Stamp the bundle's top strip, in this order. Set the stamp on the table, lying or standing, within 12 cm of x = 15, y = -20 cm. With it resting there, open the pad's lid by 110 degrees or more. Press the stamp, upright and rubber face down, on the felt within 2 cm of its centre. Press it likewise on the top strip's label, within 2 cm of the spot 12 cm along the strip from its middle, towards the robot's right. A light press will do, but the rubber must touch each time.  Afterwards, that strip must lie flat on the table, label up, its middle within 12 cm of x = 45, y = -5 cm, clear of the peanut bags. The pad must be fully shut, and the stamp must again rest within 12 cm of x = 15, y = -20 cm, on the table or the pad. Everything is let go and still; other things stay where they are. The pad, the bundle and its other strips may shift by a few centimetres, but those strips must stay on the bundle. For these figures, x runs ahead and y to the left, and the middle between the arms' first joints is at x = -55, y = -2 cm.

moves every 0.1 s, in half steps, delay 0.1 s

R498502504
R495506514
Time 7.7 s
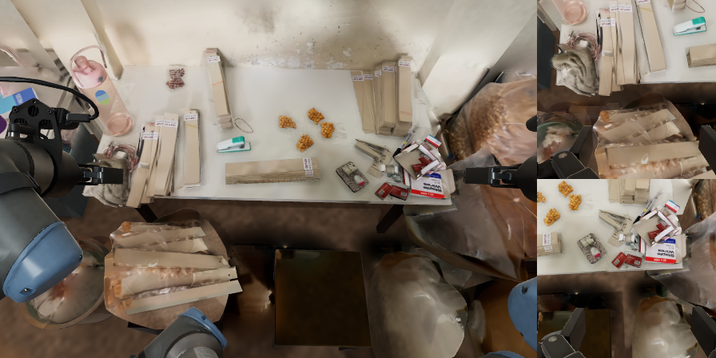C560 R603630328503587550600500494087 L418632330499588548600503497088

R486512531502496502500
R480520548502494504500
R475530562504492504500
R472538574504492504500
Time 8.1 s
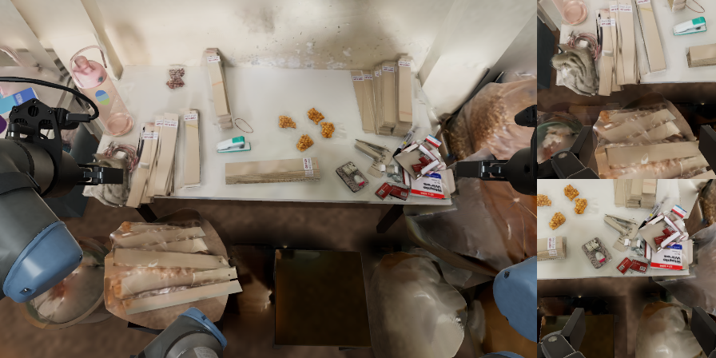C560 R601632334500586551600502497087 L418632330499588548600503497088

R467546585504490504500
R465554593506488506500
R464564597506488506500
R466572599508486505500
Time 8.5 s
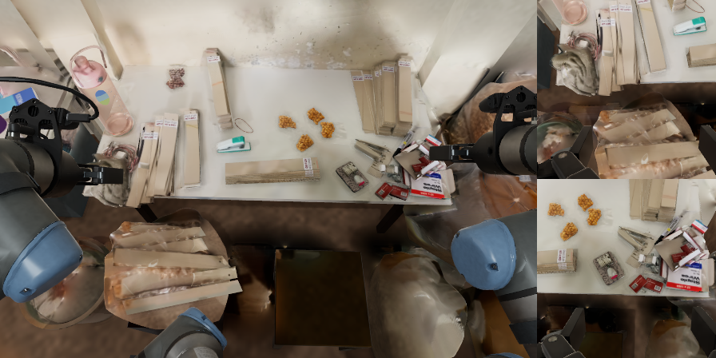C560 R595640350494584554600505503087 L418632330499588548600503497088

R464580599508484505500
R468588597510484505500
R467596593510484505500
R473602584512484505500
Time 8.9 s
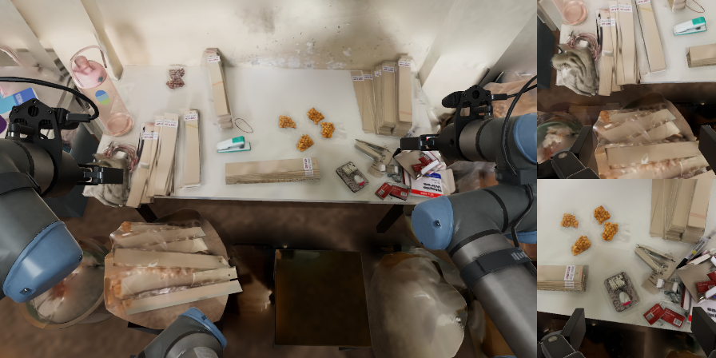C560 R588655368486580558599508513087 L418632330499588548600503497088

R474606576512482505500
R479608568512482503500
R481608558512482503500
R484610545514482503500
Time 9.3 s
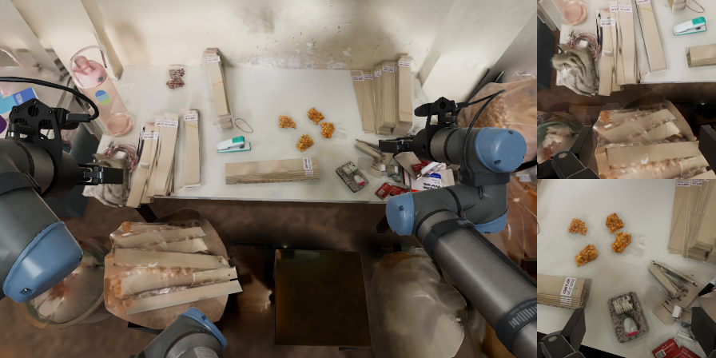C560 R583674381477575562596509525087 L418632330499588548600503497088

R487608533516482503500
R490604521516484503500
R493600511514484501500
R494594502514486501500
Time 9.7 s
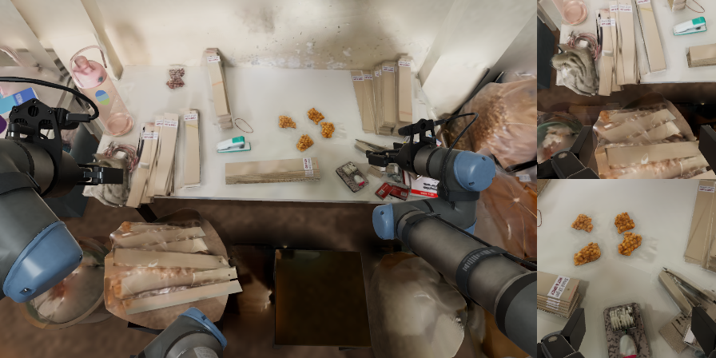C560 R581693387469568566593507536087 L418632330499588548600503497088

R496586494514486501500
R497578488514486501500
R499570482512486501500
R498560480510488499500
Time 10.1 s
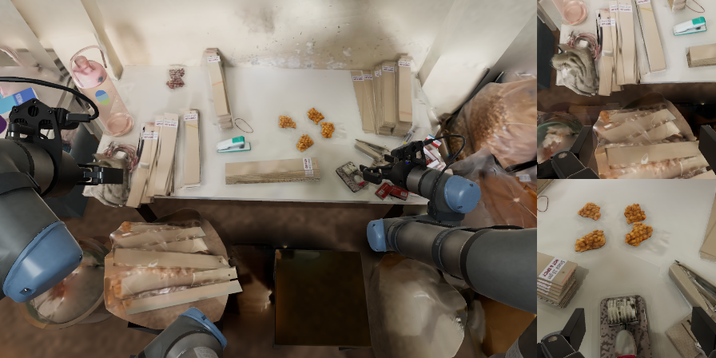C560 R580707387463562569590505544087 L418632330499588548600503497088

R500552480510492499500
R501542482508492499500
R501534482508494499500
R499524486506494500500
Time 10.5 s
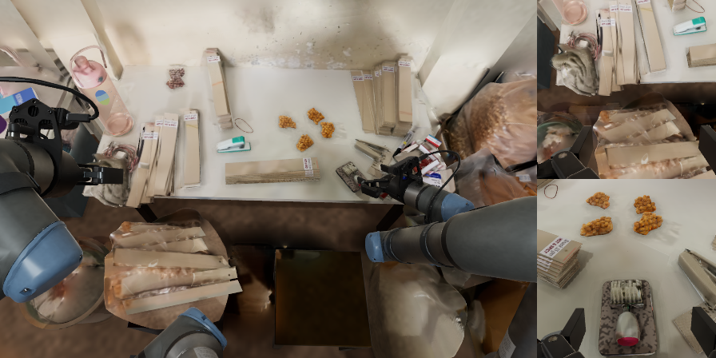C560 R579717383458557570586501551087 L418632330499588548600503497088

R499516490
R500508496
hold
hold
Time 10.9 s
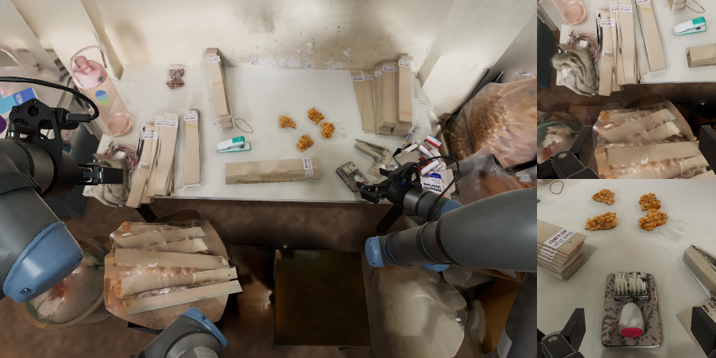C560 R579720381457556571585500553087 L418632330499588548600503497088

hold
hold
R496510504500500500487
R493522509500500500487
R491522511500500500487
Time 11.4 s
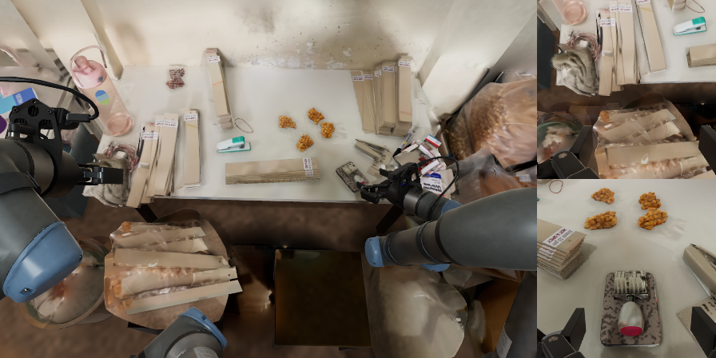C560 R579721381457556571585500552081 L418632330499588548600503497088

R491522509500500500487
R489522509500500500488
R491520509500500500488
R491518509500500500491
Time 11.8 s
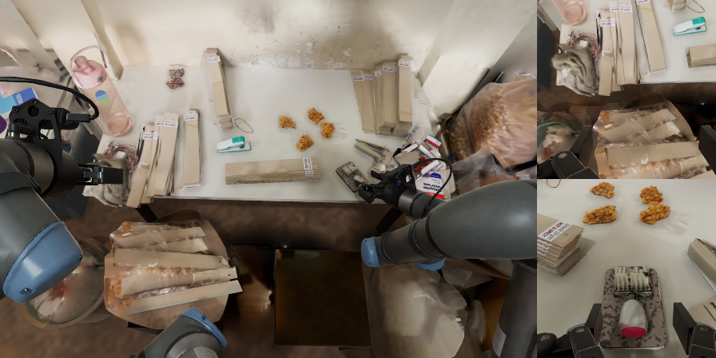C560 R578725383457556571585500552062 L418632330499588548600503497088

R493518509500502500491
R493516507500502500491
R496514504500500500493
R498512502500500500493
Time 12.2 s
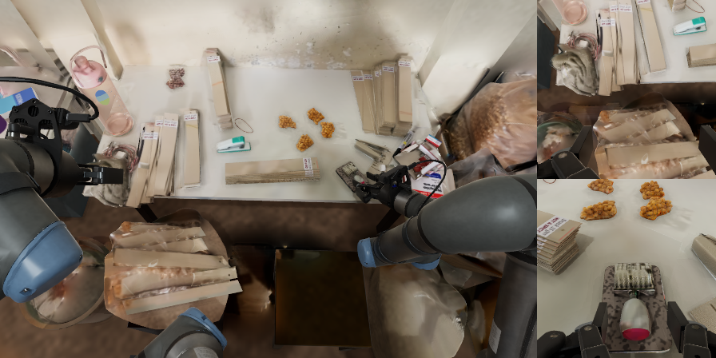C560 R576728384457556571586500552053 L418632330499588548600503497088

R498512502500500500491
R498508502
R498504500500500500460
R498500500500500500460
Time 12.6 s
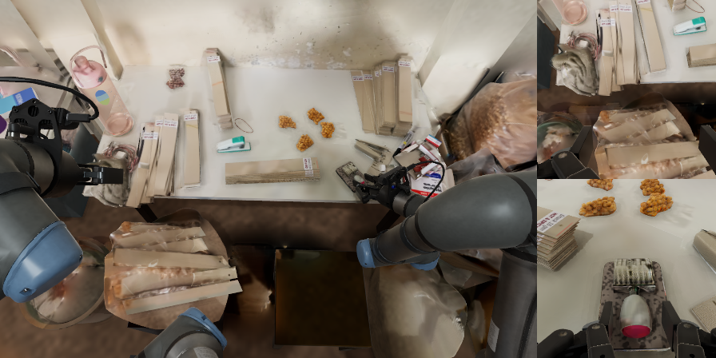C560 R576730384457556571586500552043 L418632330499588548600503497088

R498500500500500500460
R498500500500500500471
R498500500500500500472
R500500500500500500472
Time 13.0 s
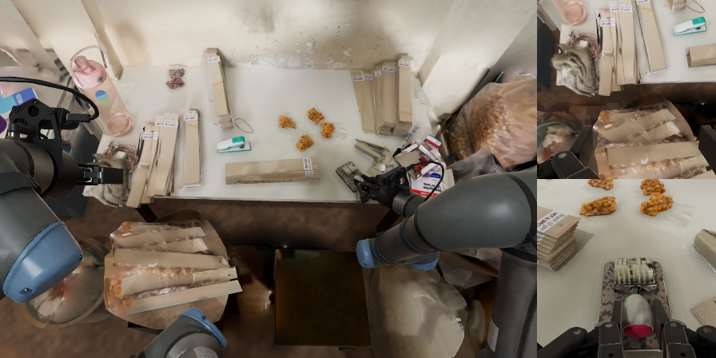C560 R576730384457556571586500552028 L418632330499588548600503497088

R500490500
R500478500
R500456500
R500440502
R500456502
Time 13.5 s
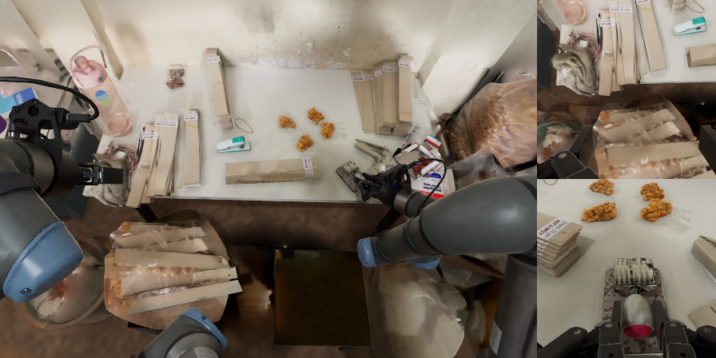C560 R576727384457556571586500552028 L418632330499588548600503497088

R500480500
hold
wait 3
R494492506487500493490
R489484513473500484490
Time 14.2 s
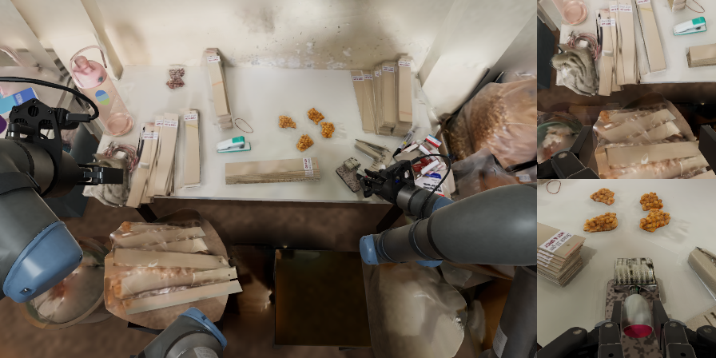C560 R576722384458557570586500552028 L418632330499588548600503497088

R483476519464498477490
R485478517462498477490
R485482517464500477490
R485482517462500477490
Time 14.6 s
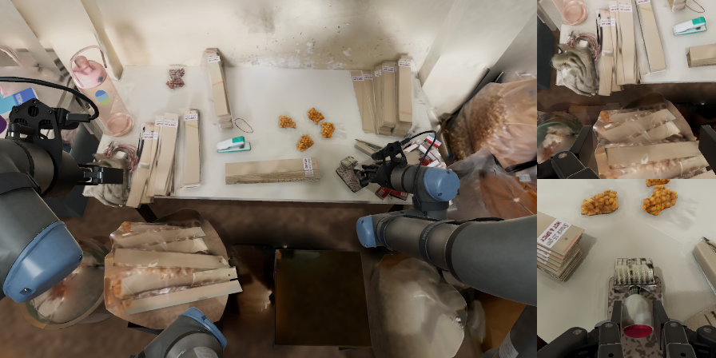C560 R574719387466576555585500552028 L418632330499588548600503497088

R483484517464500477490
R485482517462500477490
R485484515464500477490
R485484517462500477490
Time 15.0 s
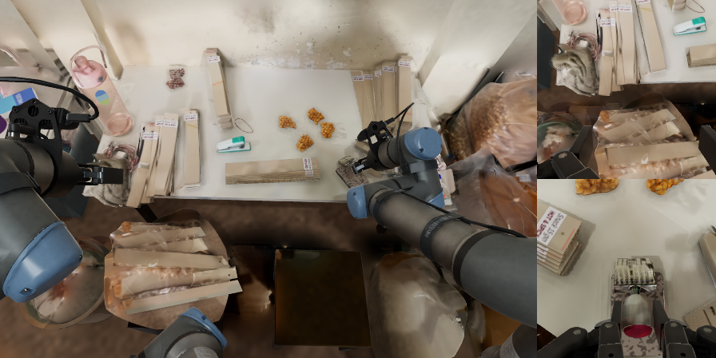C560 R571717390479591535585500552028 L418632330499588548600503497088

R485486515464500479490
R485488515462500477490
R485488515462500477490
R485490515462500477490
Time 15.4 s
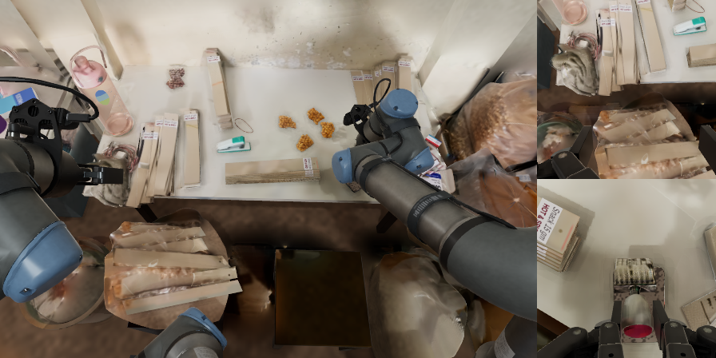C560 R569714392493599512585500552028 L418632330499588548600503497088

R491494511477500486490
R491496509479500488490
R493494509479500488490
R489492511475500486490
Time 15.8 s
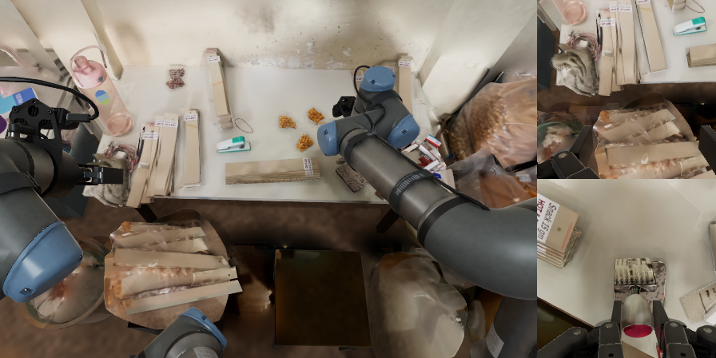C560 R567713394502600497586500552028 L418632330499588548600503497088

R493494509477500486490
R491494509479500486490
R493494509479500488490
R493496507483498489490
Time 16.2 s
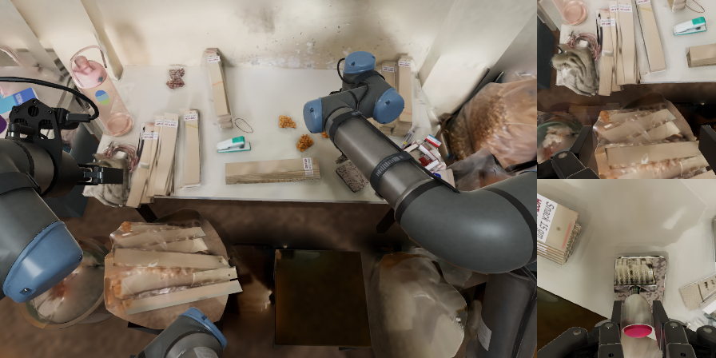C560 R565711396511598482586500552028 L418632330499588548600503497088

R494498506483500491490
R493498507485500491490
R494498506485500491490
R494500504487500491490
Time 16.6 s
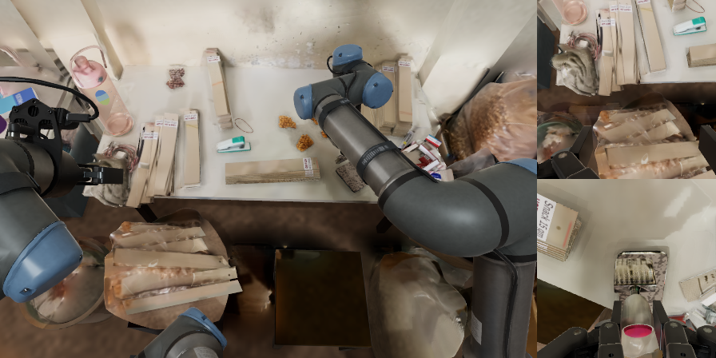C560 R564710398518594470586500552028 L418632330499588548600503497088

R494500504487500491490
R494500504490500495490
R493492509481500489490
R489486511471500482490
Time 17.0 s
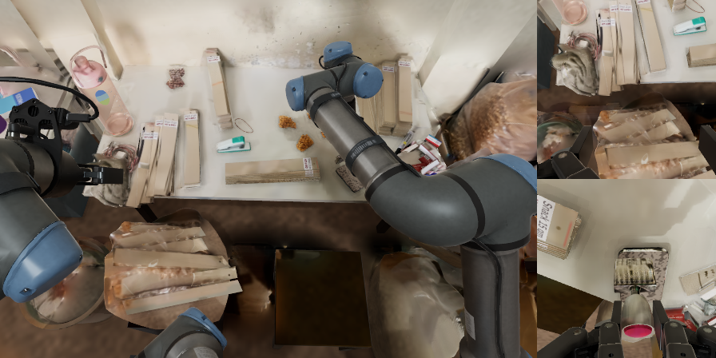C560 R563710398522590463585500552028 L418632330499588548600503497088

R491488511477500484490
R496496504489498493490
R502502498
hold
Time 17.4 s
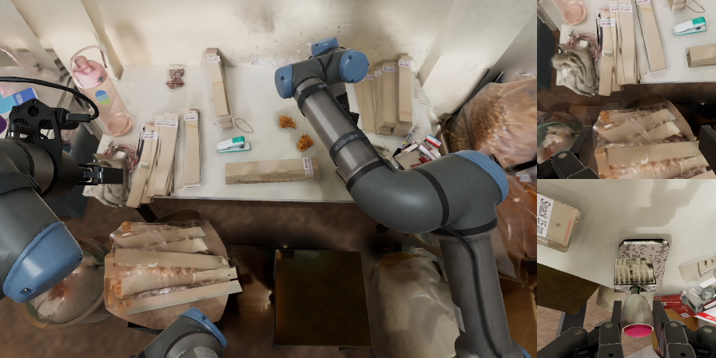C560 R562709400529583453585500552028 L418632330499588548600503497088

hold
hold
R491518511
R474560528
R469580535
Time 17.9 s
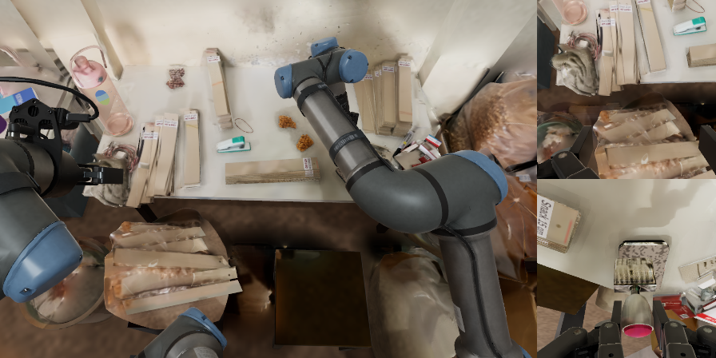C560 R562709400529583453585500552028 L418632330499588548600503497088

R480556522
R494520506
hold
R500504498
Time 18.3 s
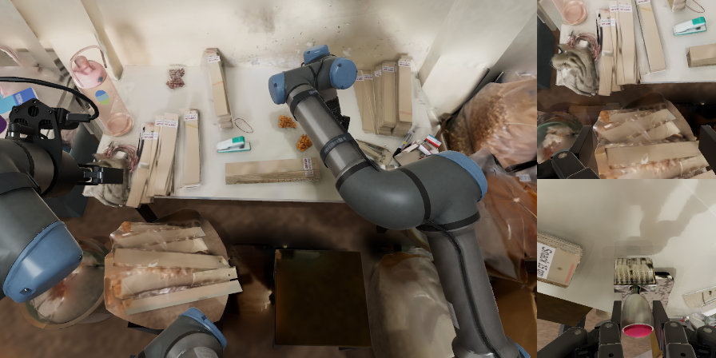C560 R558719405529583453585500553028 L418632330499588548600503497088

R500504498
R500504500
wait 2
R500502498
R500504498
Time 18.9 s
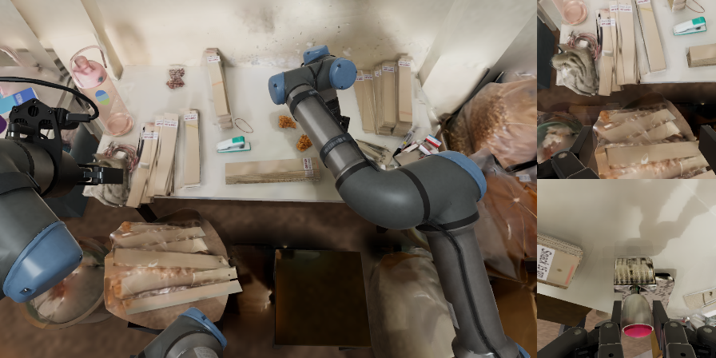C560 R558719405529583453585500553028 L418632330499588548600503497088

R500504500
R498502502
R500502502
R500504500
R500506500
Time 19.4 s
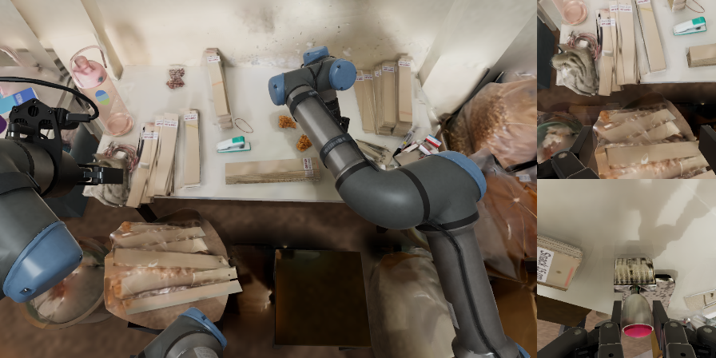C560 R558720404529583453585500552028 L418632330499588548600503497088

R500506500
R500504500
R500504500
R500506500
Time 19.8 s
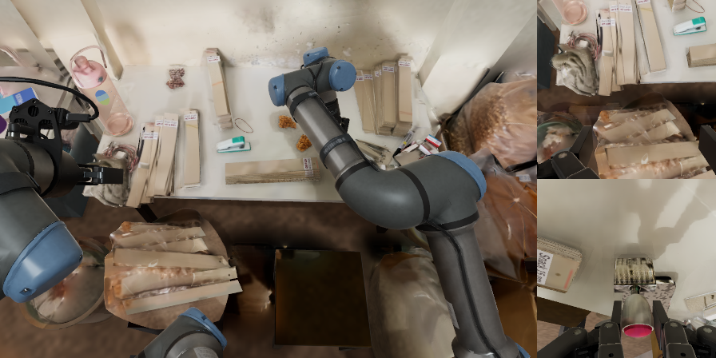C560 R558720404529583453585500552028 L418632330499588548600503497088

R500504500
R500506500
R500500500
hold
R500498500
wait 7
R500500500500500500522
R500500500500500500522
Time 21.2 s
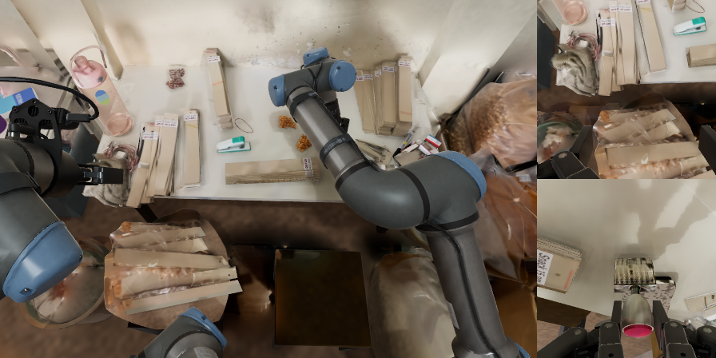C560 R558721404529583453585500552028 L418632330499588548600503497088

R500500500500500500522
R500500500500500500515
R500488500
R500476500
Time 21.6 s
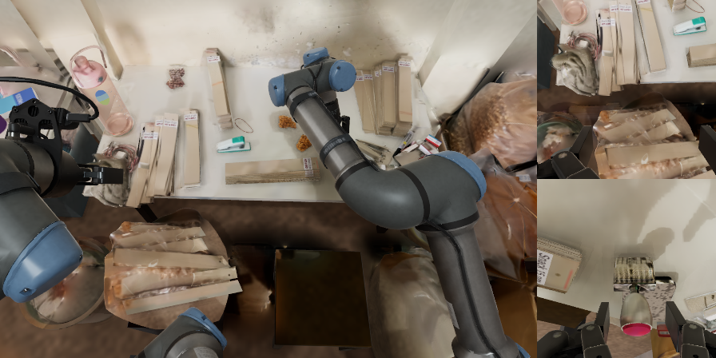C560 R558720404529583453585500552050 L418632330499588548600503497088

R500450500
R500432500
R509434487516496497500
R516452471531494491500
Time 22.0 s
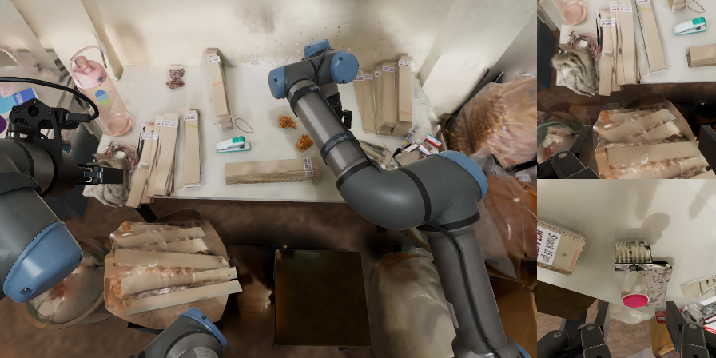C560 R558714404529583453585500552050 L418632330499588548600503497088

R523460458543490489500
R523460460543492489500
R523462462541490491500
R523464460541492491500
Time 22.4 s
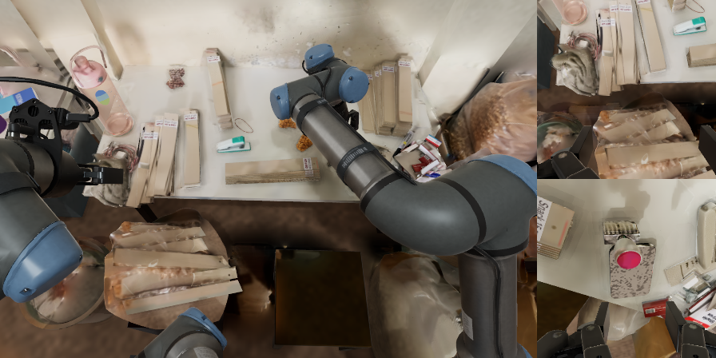C560 R562706397537590476581481555050 L418632330499588548600503497088

R514474475526494494500
R507486489512498497500
hold
hold
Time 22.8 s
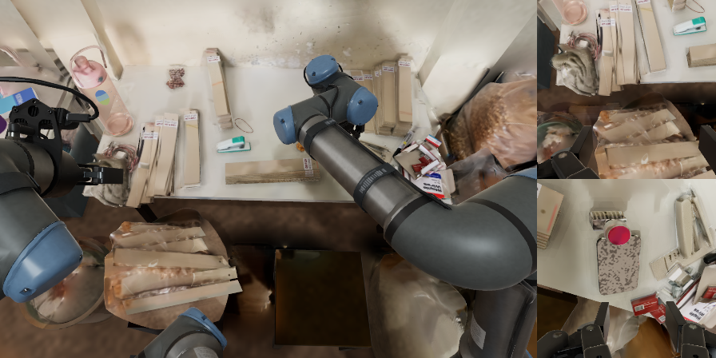C560 R564702393541591491579470554050 L418632330499588548600503497088

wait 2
R500504500
R500522502506498498500
R500544504514496495500
R500566502521494492500
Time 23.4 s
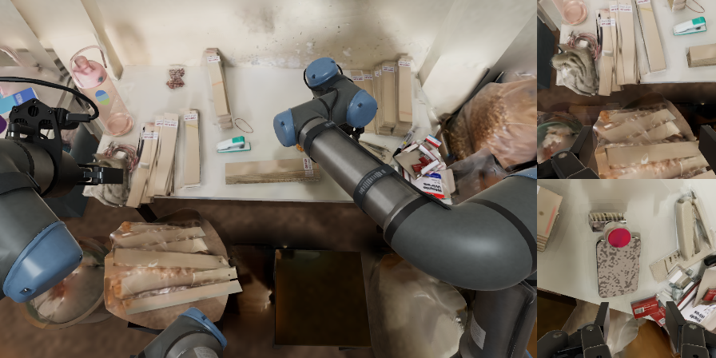C560 R564704394542591493578468554050 L418632330499588548600503497088

R500574498525492492500
R503580490527492492500
R509576483529494492500
R514568477532494493500
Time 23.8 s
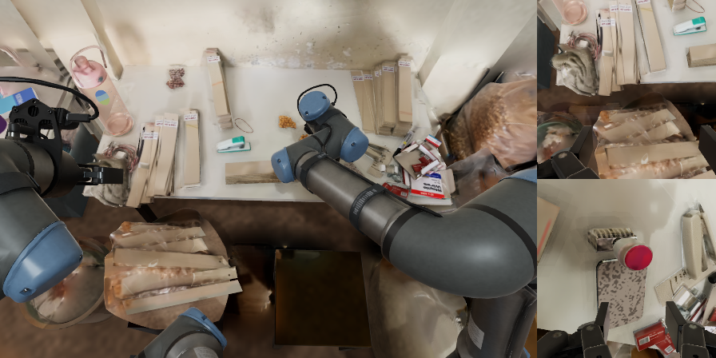C560 R565716393546589507574458552050 L418632330499588548600503497088

R516556473530494494500
R516542471526496496500
R514530475520498496500
R511516483512498497500
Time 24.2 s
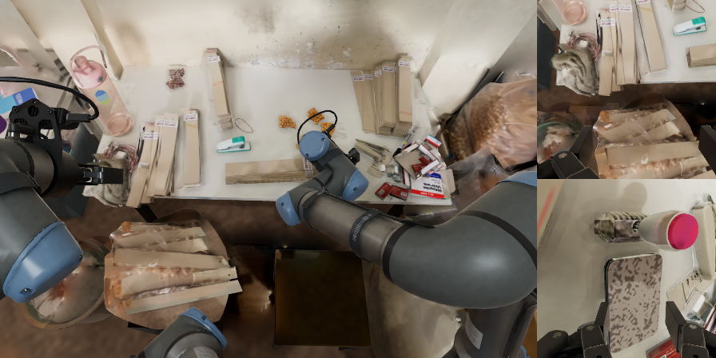C560 R567727389549584525571446545050 L418632330499588548600503497088

R505506492
hold
hold
hold
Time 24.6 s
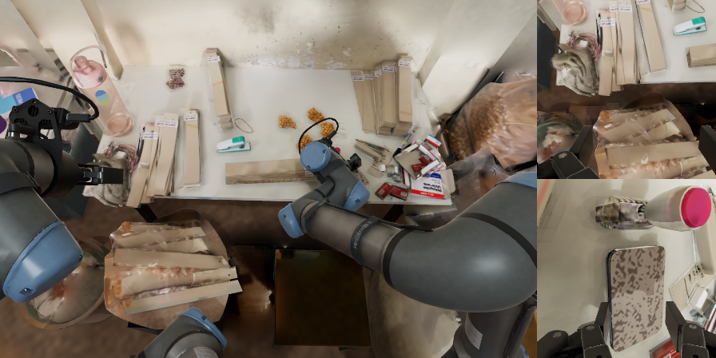C560 R569729387549582530570442543050 L418632330499588548600503497088

hold
R498502500
R498504500
R498506500
R498508500
R498508500
R498508500
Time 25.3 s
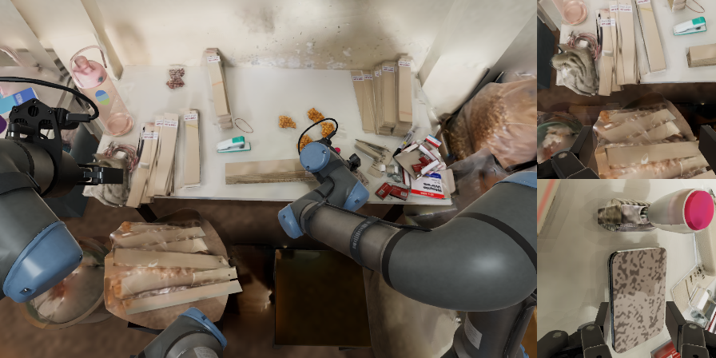C560 R568730387549582530570442543050 L418632330499588548600503497088

R498508502
R498508502
R498508502
R498508500
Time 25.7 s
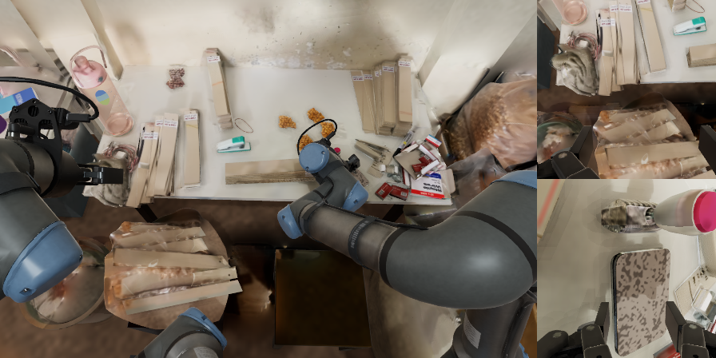C560 R568731387549582530570442543050 L418632330499588548600503497088

R498508500
R498506500
R500506500
R500506500
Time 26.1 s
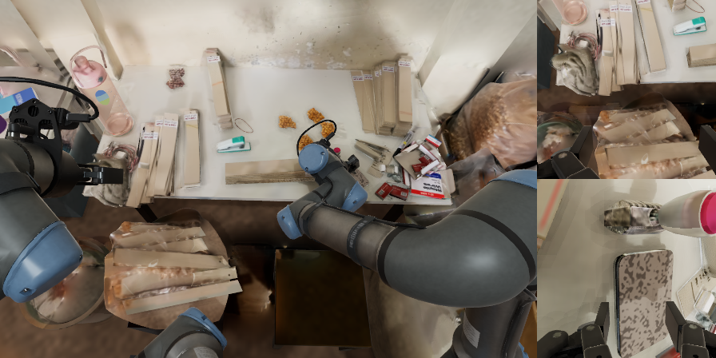C560 R568732387549582530570442543050 L418632330499588548600503497088

R500506500
R500506500
R500506500
R500506500
